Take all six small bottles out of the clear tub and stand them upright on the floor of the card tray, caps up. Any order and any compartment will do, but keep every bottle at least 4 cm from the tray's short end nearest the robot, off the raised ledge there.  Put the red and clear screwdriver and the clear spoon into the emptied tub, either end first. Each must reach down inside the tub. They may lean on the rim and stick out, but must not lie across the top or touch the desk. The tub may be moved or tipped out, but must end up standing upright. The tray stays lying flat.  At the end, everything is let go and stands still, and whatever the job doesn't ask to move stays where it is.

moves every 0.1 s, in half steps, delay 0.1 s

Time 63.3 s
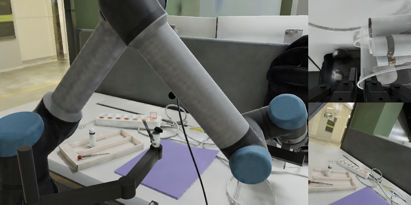C519 R606602446543564563418499557008

R502494499
hold
hold
hold
hold
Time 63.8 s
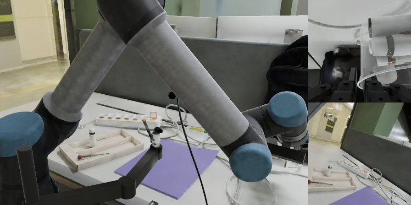C519 R606601446544564563418499557008

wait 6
R492506518496498502493
R472514563490492508493
R438524627480486519493
R389534699465476530493
R399528675470478527493
R351532712457472533493
R379522660467478524493
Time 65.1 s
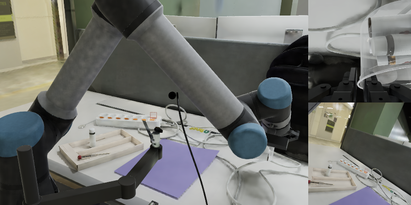C519 R597605464533575558414498551008

R329524689455470527493
R279520705442462528493
R311514666451468522493
R272508667441460520493
R327502616456470514493
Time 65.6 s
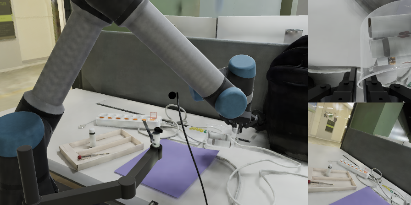C519 R573608492513590542408496538008

R300496612449466512493
R290490599445462509493
R292486587447462507493
R324484566454468504493
R374488541468478500493
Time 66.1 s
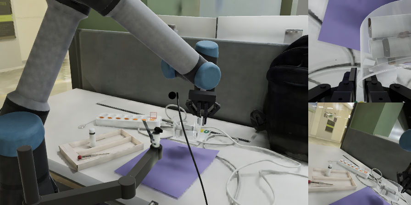C519 R544608509502598518402498521008

R421490524480486499493
R455494512489492500493
R474496506494496500493
R486498502
R489498500
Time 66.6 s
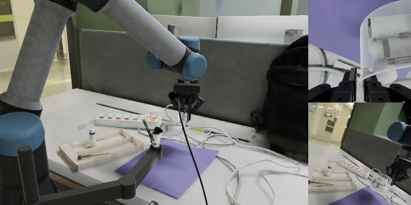C519 R532607513501600507401500514008

R494498500
R496498500
hold
hold
hold
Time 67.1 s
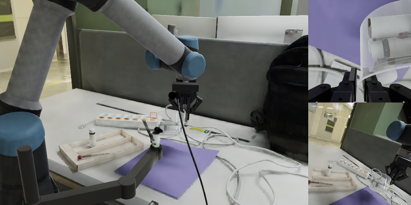C519 R531607513501600506401500514008

R502512504486500502493
R502522510469500504493
R504522509469500504493
R503530514461500505493
R504534516457500507493
R504534516459500506493
R505538517457500507493
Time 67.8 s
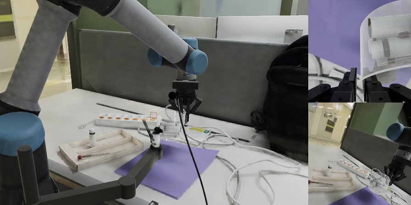C519 R531610514498599487401500514008

R505540517455500507493
R505542517457500507493
R506544519455500506493
R506546519455500506493
R506546519455500506493
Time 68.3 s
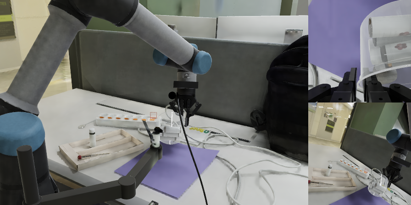C519 R531615516495594465401500514008

R504538516466500505493
R504538516466498505493
R505540517463498504493
R503540518461498505493
R505536522451500507493
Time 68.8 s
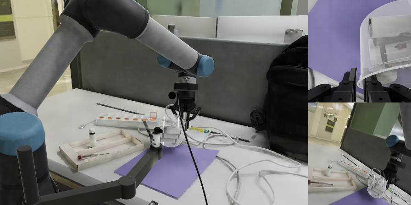C519 R532620519493586449401500514008

R504528526445500508493
R503520507453500506493
R501514491463500504493
R498512473474500504493
R496510463482500503493
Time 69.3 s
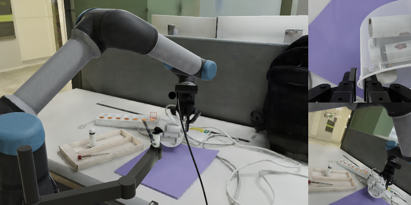C519 R532623520490571430401500514008

R495508457486500503493
R496508452488500503493
R495508450490500502493
R496504448490500502493
R496502448489500500493
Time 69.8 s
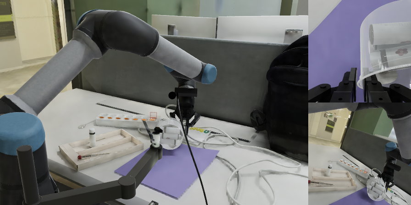C519 R531624515490565425401500514008

R498500447487500501493
R498500447487500501493
R498500447487500501493
R498500447487500501493
R497498451490500502493
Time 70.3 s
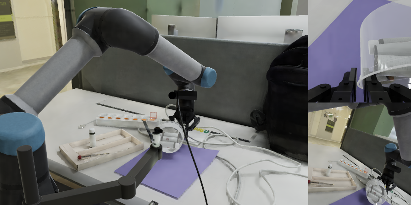C519 R530624507489561421401500513008

R497498450488500503493
R497498450488502503493
R498498449486502502493
R498500447486502502493
R498500447486500502493
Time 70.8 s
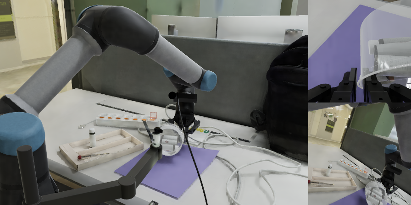C519 R529624499489555417401500513008

R498500447486500502493
R497500451486500502493
R497500451486500502493
R497498451486500502493
R497498450486500502493
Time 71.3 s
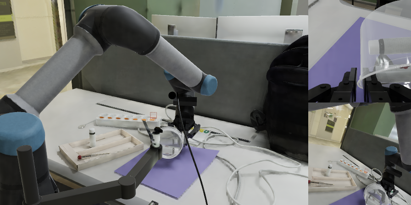C519 R528624493488549414401500513008

R496498448486502502493
R496500448486502502493
R496500448486502502493
R497500451486500503493
R497500451486500503493
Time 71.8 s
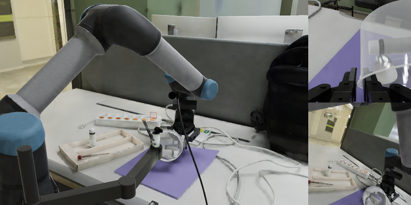C519 R527624485488542410401500513008

R497500451486500503493
R497498450486500502493
R496498448486500502493
R496498448486500502493
R495500446486502502493
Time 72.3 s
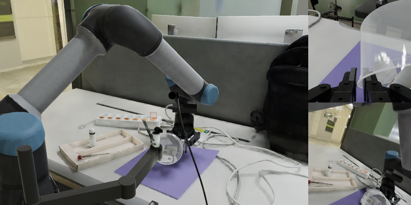C519 R526624479488535407401500513008

R497500450487502501493
R497500450486502502493
R497500450486500502493
R497500450486500502493
R496500448484500502493
